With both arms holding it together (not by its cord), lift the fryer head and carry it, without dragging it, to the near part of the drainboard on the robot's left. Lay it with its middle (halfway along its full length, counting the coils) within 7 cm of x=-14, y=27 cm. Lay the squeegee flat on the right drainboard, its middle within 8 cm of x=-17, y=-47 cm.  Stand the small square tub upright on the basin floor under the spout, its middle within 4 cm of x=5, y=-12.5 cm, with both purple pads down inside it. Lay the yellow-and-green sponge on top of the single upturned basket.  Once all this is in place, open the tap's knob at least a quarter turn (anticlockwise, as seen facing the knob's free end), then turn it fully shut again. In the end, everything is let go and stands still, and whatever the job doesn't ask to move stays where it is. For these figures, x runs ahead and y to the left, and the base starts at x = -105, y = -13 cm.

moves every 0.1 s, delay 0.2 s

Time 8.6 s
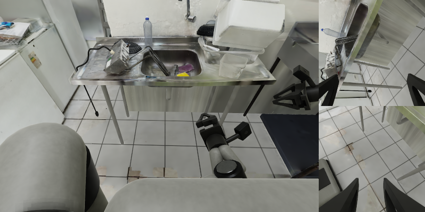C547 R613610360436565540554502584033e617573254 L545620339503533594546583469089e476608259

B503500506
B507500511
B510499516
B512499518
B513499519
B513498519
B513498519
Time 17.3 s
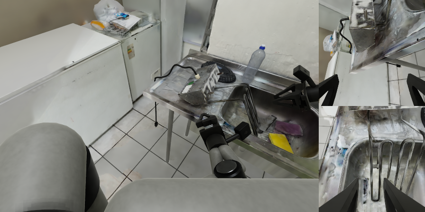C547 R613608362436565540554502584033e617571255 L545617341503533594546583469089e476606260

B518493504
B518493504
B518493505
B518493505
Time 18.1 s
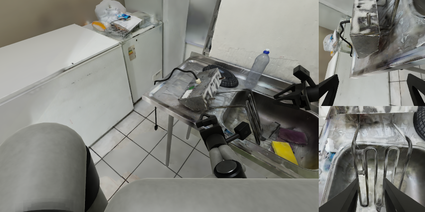C547 R613609363435565539553502585033e619571256 L546618341502533594547583470089e477606260

B518493504
B518493504
B518493505
B518492505
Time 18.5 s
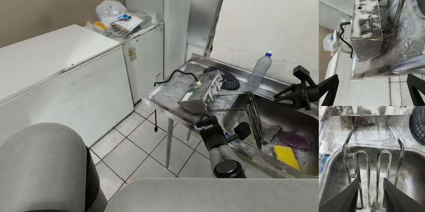C546 R615608361436565540554502584033e620571254 L547617340503533594546583470089e479605259

B518492505
B518492505
B518493505
B518493504
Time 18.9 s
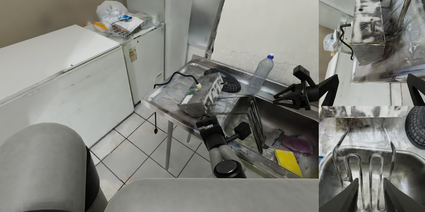C546 R611611359436565540553502584033e616574252 L543620337502533594547583470089e475609256

B518493504
B518493505
B518493505
B518493505
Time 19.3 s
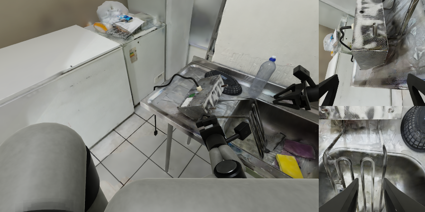C547 R613609364435565539553502585033e619572257 L546618342502533594547583470089e478607261

B518493505
B514495503
B509497502
B505498501
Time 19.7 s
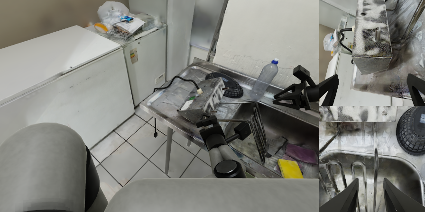C547 R613610366436565540554502584033e618573258 L546620345503533594546583470089e477608263

hold
hold
hold
hold
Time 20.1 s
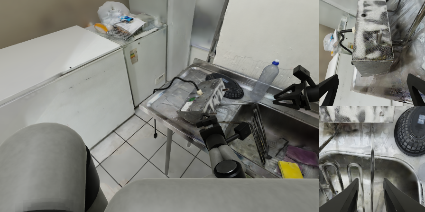C547 R611610358436565540554502584033e616572251 L543619336503533594546583469089e474608256

R494503503498500497500 L500502508
R488507507496500493500 L500505516
R480512514494500488500 L500506521
R477513518492500485500 L502506520e509501497
R475511520492500484500 L502507520499502499500e510502494
R476508523493500484500 L502509518
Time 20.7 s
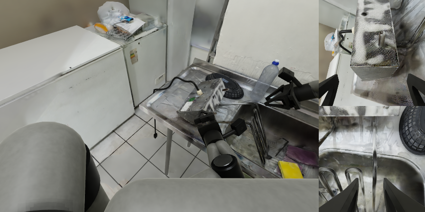C547 R603617361445578531553504584033e615569257 L542621344502532595546584471089e476608257

R478510521496500488500 L502509518
R481512518498501493500 L501507520
R490518512499502496500 L502506519e513500498
R489521509499501498500 L502505518e514501496
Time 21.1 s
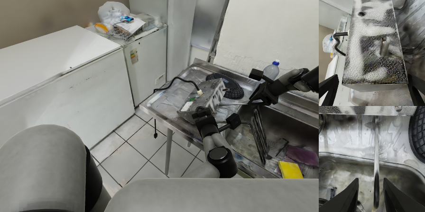C547 R594623368460589523553502585033e612567267 L542625352503533595546584470089e479608257

R491521507 L502504508
R491519507 L503502501
R495510505501500500468 L501500500499500500460
R498503502501500500468 L501500500499501500460
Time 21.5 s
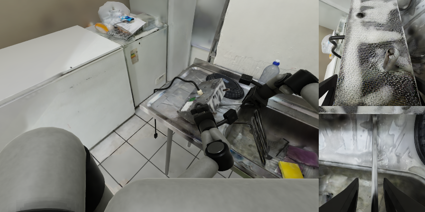C547 R591632370462590522554502584033e609570271 L543626357503533595546583470089e482608257

R500499502501500499484 L500498501500500500460
R499499500500500500494 L500499500500500500460
R500499500500500500493 L500499500500500500460
R500500500500500500493
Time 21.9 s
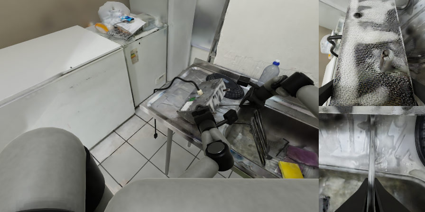C547 R591633371463590523555501584008e608571272 L543627356503533594546583469074e482608257

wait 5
R499492501499500498493 L499494501499500498490
R498484501498500496493 L498489501497500496490
R497478502497499495493 L498486502497500494490
R497474503497499495493 L498483503498500494490
R497470505497499494493 L497481504498500493490e500500498
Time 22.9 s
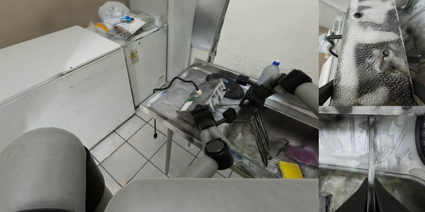C547 R590631370467592520555502583008e608568273 L542626356505538592549579465074e482608256

R495467507498499493493 L496478506499500493490e500500498
R493463510499498493493 L496475507500499492490
R492463511499498494493 L495475507500499493490
R489465511498499494494 L491476509499500493490
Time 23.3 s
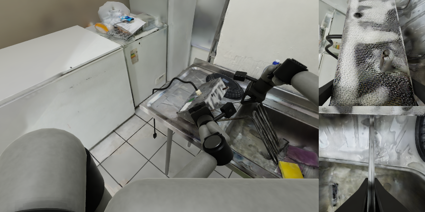C547 R590624370476596513556503583008e607562277 L541623356509544589556571459074e481608256

R487467512497501494493 L489477511498501493490
R476469516498502496493 L478477518499502494490
R468471520499503497493 L468477524500503496490
R462478521499504500493 L462480527501504499490
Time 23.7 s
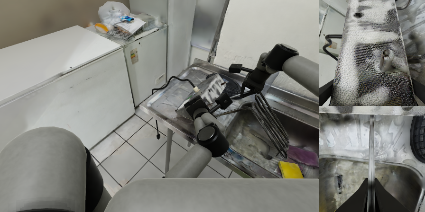C547 R585616372485599506557504582008e602556285 L537618359515550585562562452074e477608258

R462484521500505502493e472486525 L462482527502505502490
R463488519501505503493e472488522 L463484527502506503490
R463488519501505502493 L463484527503506503490
R462487520501505502493 L462484527503505502490
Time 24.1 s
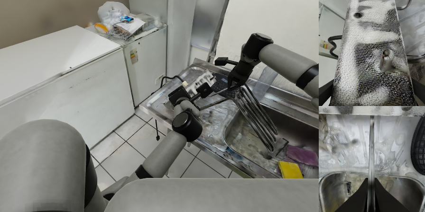C547 R571615378485599503563508577008e592553294 L522617368522554581558560445074e466607262

R461488520501505502493 L462483527503505502490
R462489520501506503493 L463484527503505503490e472487512
R462489520502506503493 L463483527503505503490e473486512
R467494519502505502493 L468489525504505503490
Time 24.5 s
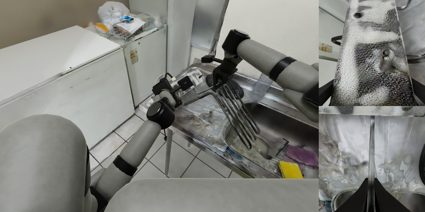C547 R557616383482598501568512572008e579552301 L507617377527556578553559439074e456604264

R472500517502504502493 L473496522504504502490
R482506512502502501493 L485504514503503502490
R489510508 L493506509503502501490
R495503506 L498499506504501501490
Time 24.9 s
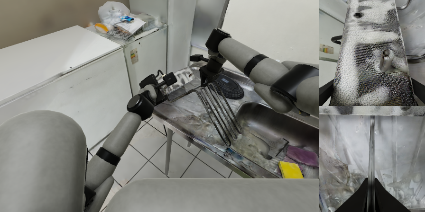C547 R547619387480598502572513568008e568553306 L497619385530557576548560436074e450602266

R497498504 L500496503
R498496503e498494501 L501496501
R498497503 L501495501
R499495503 L501495501
